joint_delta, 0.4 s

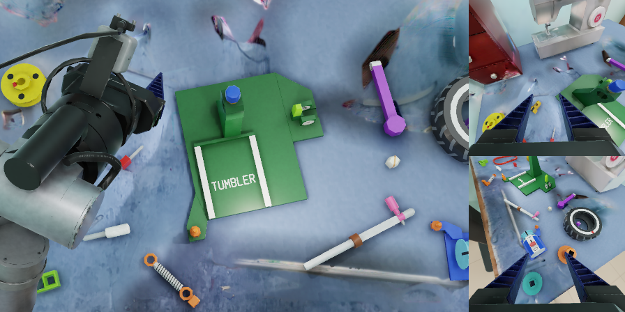R joints 66 -89 -41 -92 28 -61 -18, 243 -460 126, 39 57 -72, 86 -51 6, 77. L joints -25 16 -8 -130 15 87 86, 474 107 157, 77 -28 -58, -40 -91 -9, 56. Camera 155 -2 858, 27 -3 -96, -1 -100 3

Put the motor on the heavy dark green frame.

R480360535531545443390499 L231574476783719662591499
